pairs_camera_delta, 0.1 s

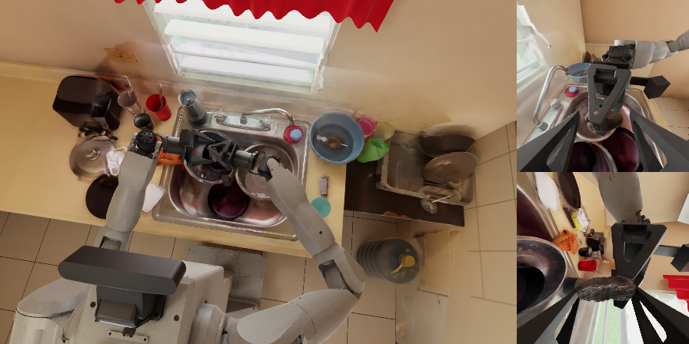R -160 -71 976, -94 -25 24, -13 -39 -91, 68. L -167 -72 954, 96 14 23, -7 95 -31, 72. Camera 1304, 0 -28 -96

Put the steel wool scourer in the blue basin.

R: position x=+6 y=+1 z=-1 rotation rx=+0.3 ry=-0.4 rz=+0.4 grip=-10 | L: position x=-4 y=+1 z=+0 rotation rx=-0.1 ry=-0.5 rz=-0.2 grip=+2
